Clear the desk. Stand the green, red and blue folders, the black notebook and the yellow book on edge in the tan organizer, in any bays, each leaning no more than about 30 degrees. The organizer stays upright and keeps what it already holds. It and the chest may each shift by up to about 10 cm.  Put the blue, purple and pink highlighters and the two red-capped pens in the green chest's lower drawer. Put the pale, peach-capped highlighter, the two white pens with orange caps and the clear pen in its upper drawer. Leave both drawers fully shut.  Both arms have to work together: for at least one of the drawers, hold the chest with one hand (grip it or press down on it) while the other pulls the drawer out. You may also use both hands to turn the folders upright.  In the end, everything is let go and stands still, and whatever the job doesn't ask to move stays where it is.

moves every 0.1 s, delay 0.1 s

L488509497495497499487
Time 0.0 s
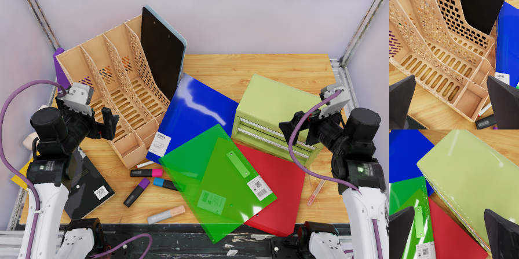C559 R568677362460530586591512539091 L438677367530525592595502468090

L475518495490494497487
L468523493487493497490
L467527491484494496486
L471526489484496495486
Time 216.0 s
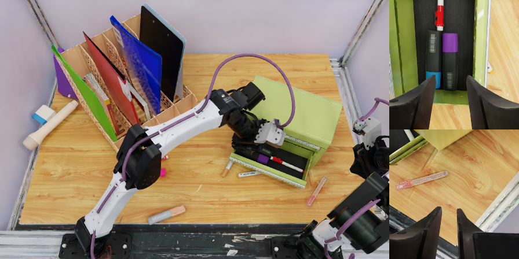C559 R615709340466581548582501557022 L546715357560578482458512410039

L458496499506489506500
L459506505508487506500
L455514505508486507500
L467507511509488504500
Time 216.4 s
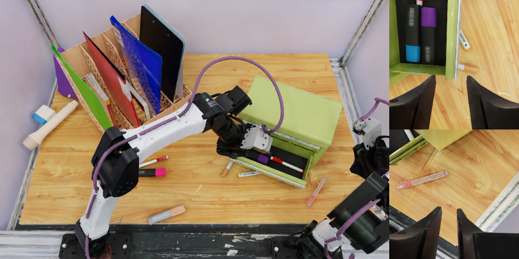C559 R615709340466581548582501557022 L532713350555582486463509407039

L469501515511488502500
L466501517512487502500
L456506514511485504500
L465504515510487503500
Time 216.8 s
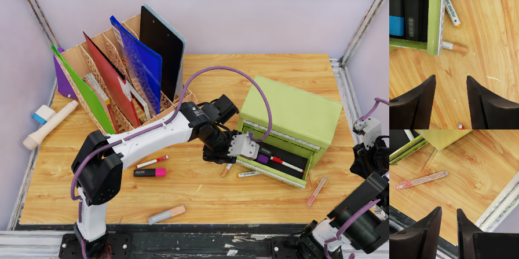C559 R615709340466581548582501557022 L523715349552585493469511406039

L466503515511487503500
L464505515511487503500
L455510511510486505500
L463506513509487504500
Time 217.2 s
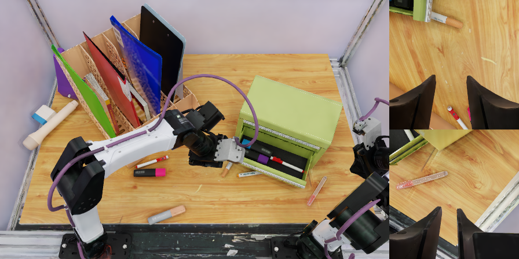C559 R615709340466581548582501557022 L510717347547588502477515404039

L464504514510487504500
L462506513511487504500
L453511510510485506500
L461508511509487505500
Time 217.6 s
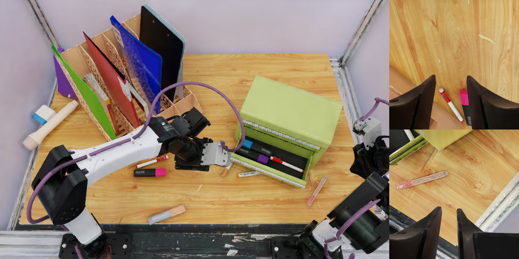C559 R615709340466581548582501557022 L499718346542590510484518403039

L463506513510487505500
L461508512510487505500
L451513508510486507500
L459509509509487506500
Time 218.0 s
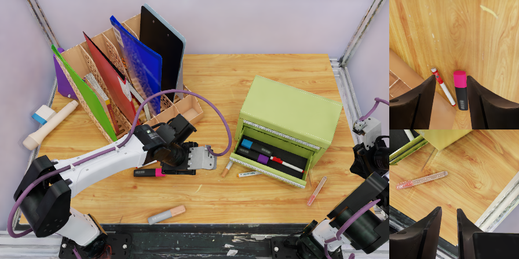C559 R615709340466581548582501557022 L489719345537591517491522403039

L460507511509487506500
L462508511509487506500
L458512508508487507500
L461511507508488507500
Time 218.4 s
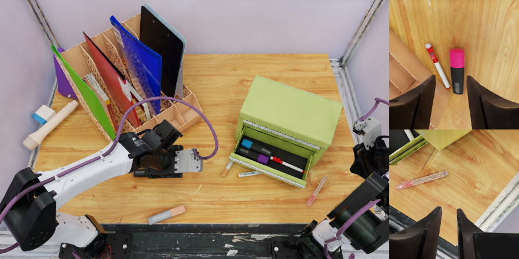C559 R615709340466581548582501557022 L476721344530592525499526404039

L472507509507491505500
L480511511504492506500
L485515511502493507500
L486519510501494508500
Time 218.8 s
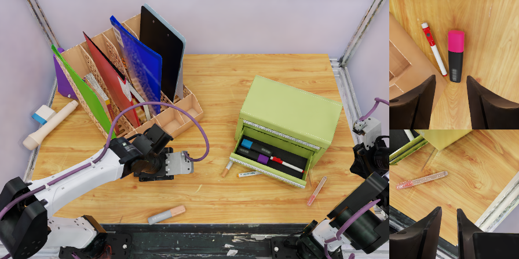C559 R615709340466581548582501557022 L470722343526592529503529404039

L487520509500495508500
L487520509500495507500
L488519509500495507500
L488518509500495507500
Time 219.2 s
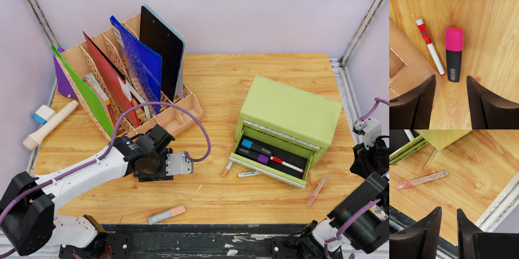C559 R615709340466581548582501557022 L468725344521594527503527404039

L488519509500495507500
L489515509501496506500
L490511509502496505500
L492509509503496504500
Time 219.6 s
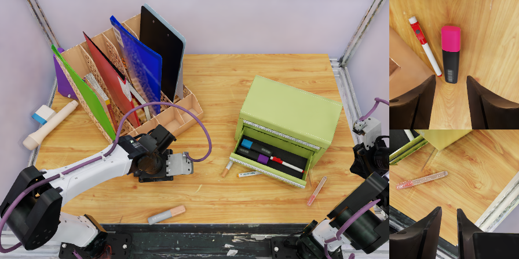C559 R615709340466581548582501557022 L467728344518595524503524403039

L492508509503496504500
L492508509503497503500
L492508509503497503500
L493508507502497503500
L495506504502498503500
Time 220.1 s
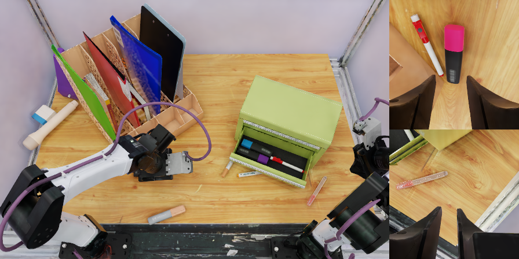C559 R615709340466581548582501557022 L466729345516595526505525403039

L498503502
hold
hold
hold
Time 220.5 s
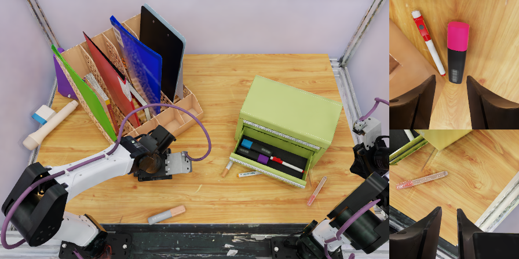C559 R615709340466581548582501557022 L465731346513595528506527404039

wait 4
L503507500496500502500
L504514501494500504500
L506518502492500505500
L508511504495500503500
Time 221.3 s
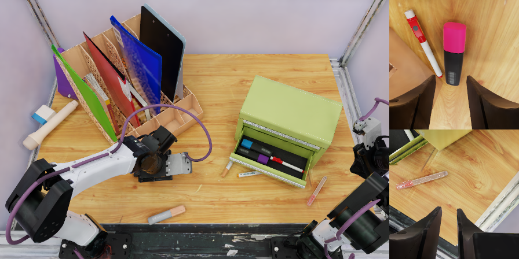C559 R615709340466581548582501557022 L464734346510597524506523403039

L510503507497500501500
L510500507498500501500
L510502507498500501500
L508504504497500502500
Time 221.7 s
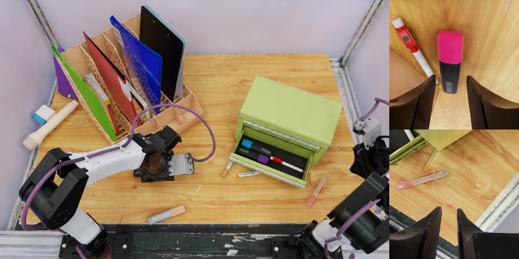C559 R615709340466581548582501557022 L465738346506598519505519402039

L506505503496501503500
L506504504496501503500
L506503504496501503500
L504501503497501502500
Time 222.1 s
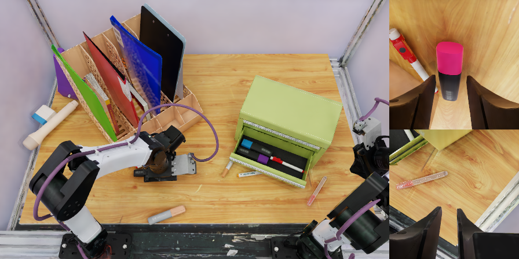C559 R615709340466581548582501557022 L466740347503599516505516401039

L504498502
L503496502
L503496502
L503496502
L503496502
